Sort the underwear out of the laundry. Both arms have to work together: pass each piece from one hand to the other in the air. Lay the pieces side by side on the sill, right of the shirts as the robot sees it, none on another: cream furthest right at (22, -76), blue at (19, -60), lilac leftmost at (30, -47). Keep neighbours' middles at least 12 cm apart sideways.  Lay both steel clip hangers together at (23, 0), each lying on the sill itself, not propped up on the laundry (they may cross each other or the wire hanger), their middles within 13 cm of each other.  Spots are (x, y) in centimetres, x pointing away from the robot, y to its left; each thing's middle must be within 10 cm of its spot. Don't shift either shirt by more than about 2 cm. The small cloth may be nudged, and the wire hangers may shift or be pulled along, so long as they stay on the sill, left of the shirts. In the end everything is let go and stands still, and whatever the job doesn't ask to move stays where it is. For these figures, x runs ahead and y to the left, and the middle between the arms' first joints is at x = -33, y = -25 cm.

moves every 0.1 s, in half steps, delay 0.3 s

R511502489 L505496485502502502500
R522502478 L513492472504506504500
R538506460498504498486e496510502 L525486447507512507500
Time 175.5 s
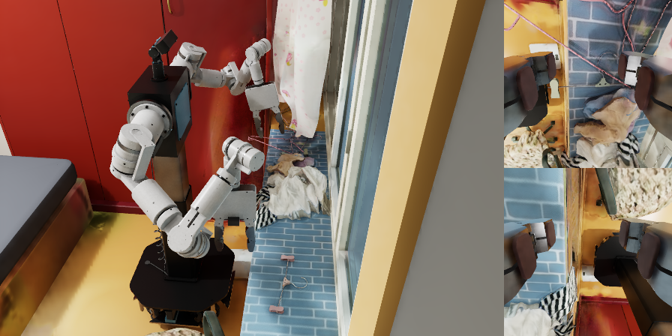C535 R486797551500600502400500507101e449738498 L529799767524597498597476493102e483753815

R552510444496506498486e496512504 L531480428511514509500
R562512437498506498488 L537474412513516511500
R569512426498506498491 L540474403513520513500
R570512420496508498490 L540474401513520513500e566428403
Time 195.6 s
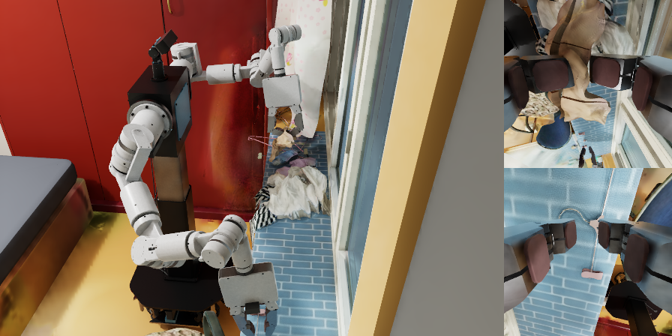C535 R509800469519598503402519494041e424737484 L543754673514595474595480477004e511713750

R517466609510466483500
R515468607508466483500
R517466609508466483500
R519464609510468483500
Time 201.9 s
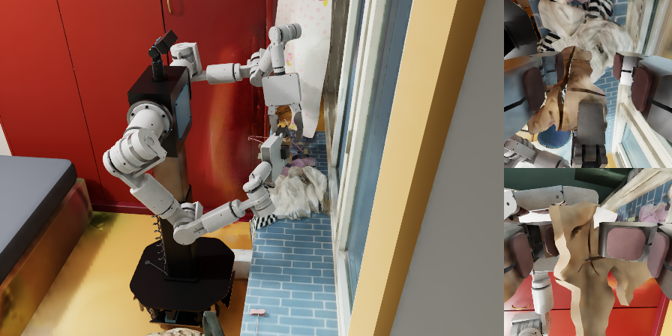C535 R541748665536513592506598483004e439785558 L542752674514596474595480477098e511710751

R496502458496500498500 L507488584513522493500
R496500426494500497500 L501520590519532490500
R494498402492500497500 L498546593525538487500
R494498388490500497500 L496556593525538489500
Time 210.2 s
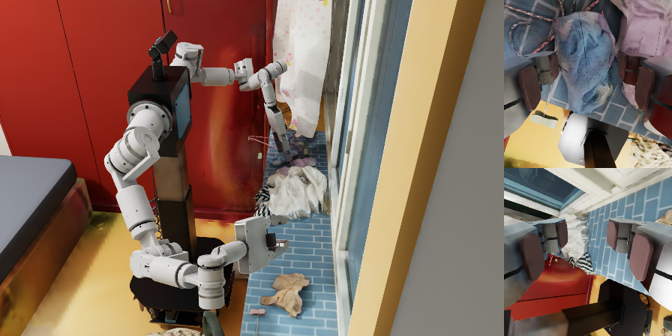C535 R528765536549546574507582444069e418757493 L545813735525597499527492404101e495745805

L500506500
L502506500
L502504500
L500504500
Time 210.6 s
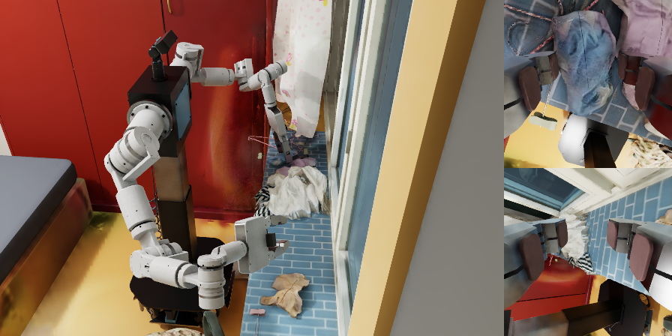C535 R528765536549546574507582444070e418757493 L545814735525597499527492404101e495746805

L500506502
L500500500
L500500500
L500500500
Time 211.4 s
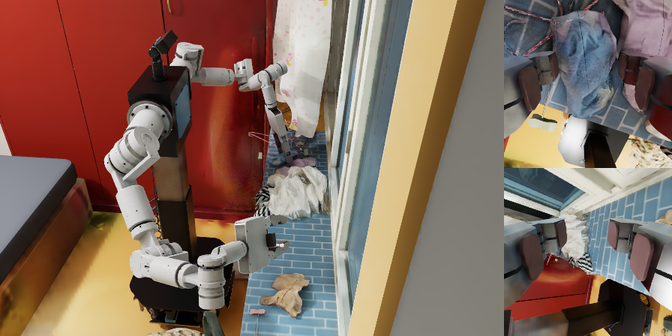C535 R528765536549546574507582444070e418757493 L545815735525597499526492404101e495746805

L500500498500498500475
L500500498500500500472
L500502500500500500476
L500504500500498500489
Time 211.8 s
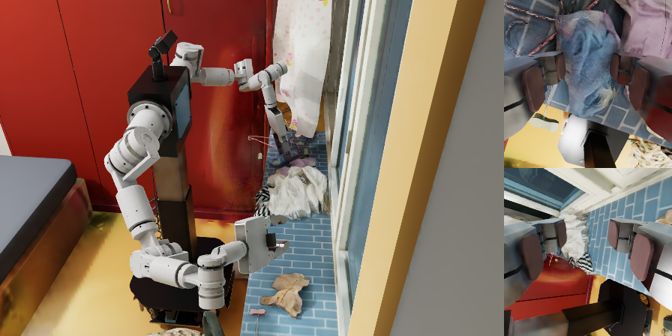C535 R528765536549546574507582444068e418757493 L545815735525597500527493404074e495746805

L500502500500498500485
L500502500500500500488
L502504500500500500489
L502504500500500500492
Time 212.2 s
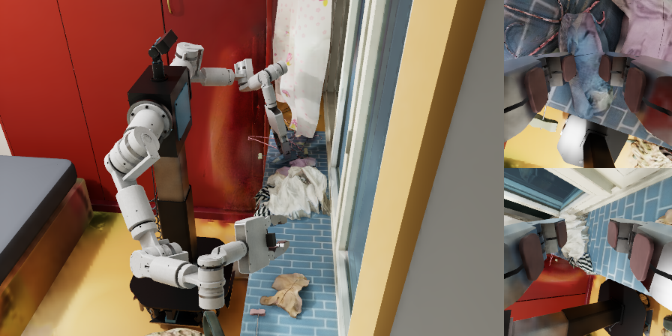C535 R528765536549546574507582444067e418757493 L546814735525597500528492404034e495746805

L500502502500500500491
L500502502500500500506
hold
hold
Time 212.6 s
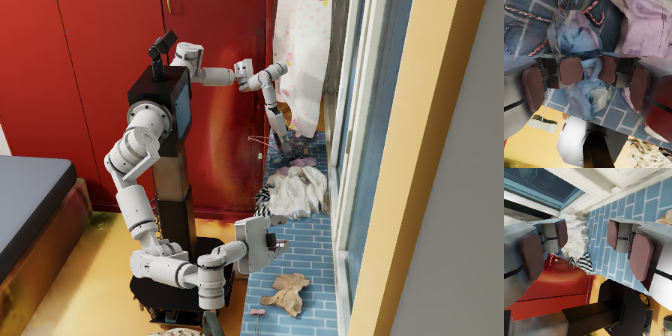C535 R528765536549546574507582444067e418757493 L546815735525597499527492404013e495746805

L500502500500500500505
hold
hold
hold
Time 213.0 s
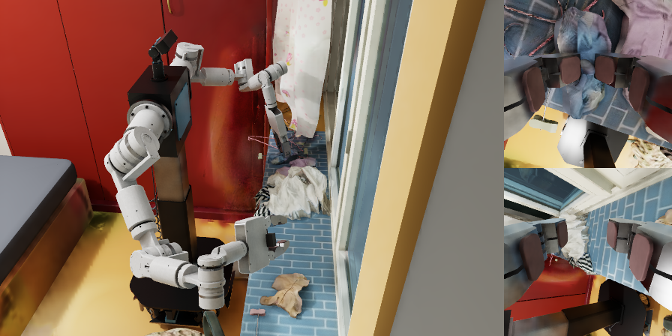C535 R528765536549546574507582444068e418757493 L546815735525597499527492404013e495746805

hold
hold
hold
hold
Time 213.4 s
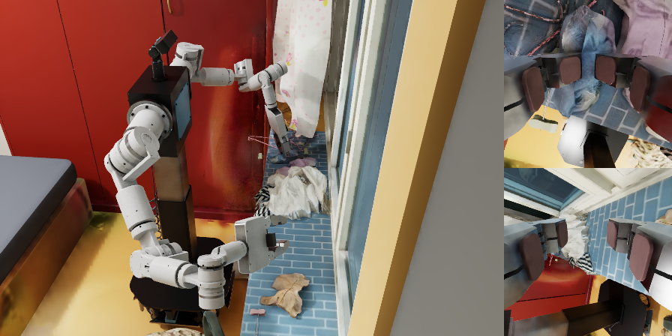C535 R528765536549546574507582444070e418757493 L546815735525597499527492404012e495746805

hold
hold
hold
hold
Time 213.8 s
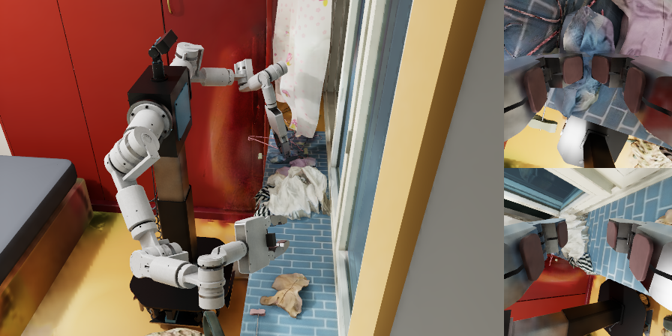C535 R528765536549546574507582444071e418757493 L546815735525597499527492404012e495746805

hold
hold
hold
hold
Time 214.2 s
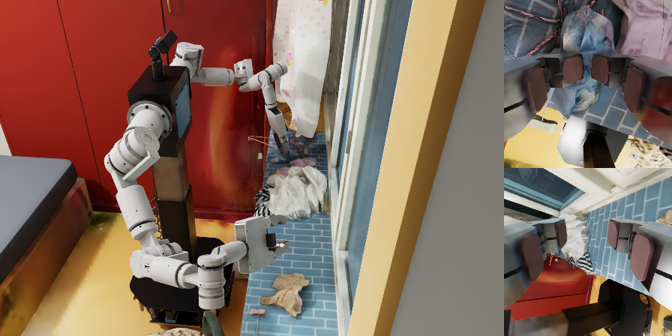C535 R528765536549546574507582444070e418757493 L546815735525597499527492404012e495746805

hold
hold
hold
hold
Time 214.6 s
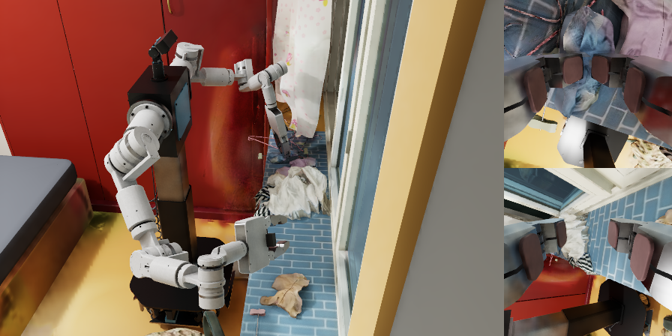C535 R528765536549546574507582444068e418757493 L546815735525597499527492404012e495746805

hold
hold
hold
hold
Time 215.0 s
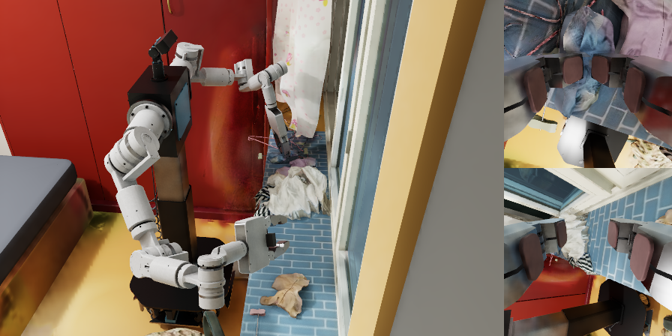C535 R528765536549546574507582444067e418757493 L546815735525597499527492404012e495746805

hold
hold
hold
hold
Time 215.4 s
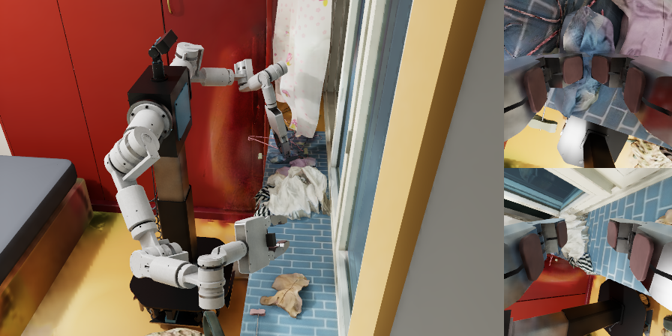C535 R528765536549546574507582444067e418757493 L546815735525597499527492404012e495746805

hold
hold
hold
hold
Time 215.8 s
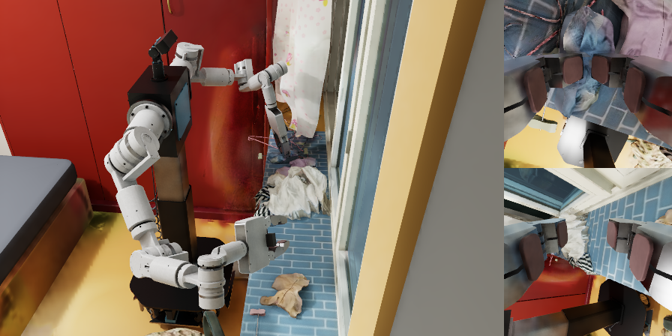C535 R528765536549546574507582444067e418757493 L546815735525597499527492404012e495746805

hold
hold
hold
hold
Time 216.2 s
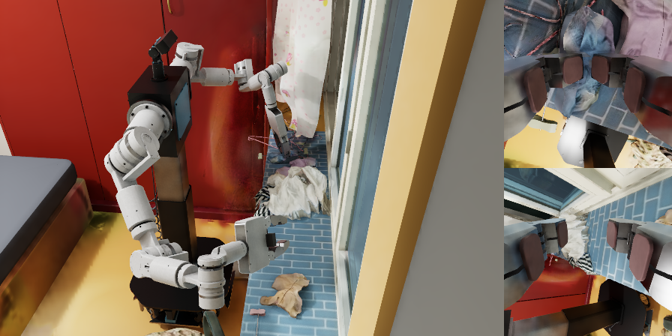C535 R528765536549546574507582444070e418757493 L546815735525597499527492404012e495746805

hold
hold
hold
hold
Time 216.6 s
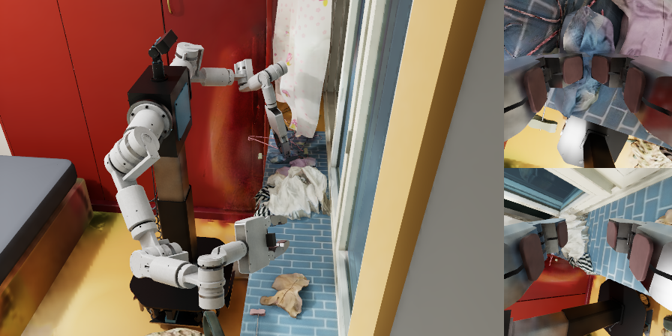C535 R528765536549546574507582444071e418757493 L546815735525597499527492404012e495746805

hold
hold
hold
hold
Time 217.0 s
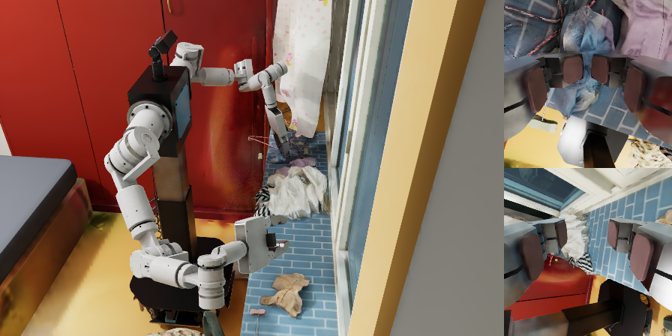C535 R528765536549546574507582444070e418757493 L546815735525597499527492404012e495746805

hold
hold
hold
hold
